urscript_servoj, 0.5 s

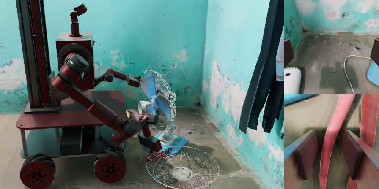R joints 138 -86 -157 -64 37 71 21, 438 -93 21, 26 13 -96, 55 -84 4, 30. L joints -66 -90 109 -140 24 51 -15, 464 417 322, 93 -2 -38, -2 -100 0, 92. Camera 133 -1769 1051, 13 93 -34, 99 -14 0
servoj([2.4118, -1.5015, -2.7381, -1.1140, 0.6459, 1.2354, 0.3599]) # right
rq_move(172) # right
servoj([-1.1567, -1.5629, 1.9073, -2.4381, 0.4191, 0.8852, -0.2589]) # left
rq_move(1) # left

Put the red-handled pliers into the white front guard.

servoj([2.4115, -1.5060, -2.7396, -1.1031, 0.6470, 1.2271, 0.3528]) # right
rq_move(255) # right
servoj([-1.1650, -1.5606, 1.9082, -2.4396, 0.4166, 0.8958, -0.2594]) # left
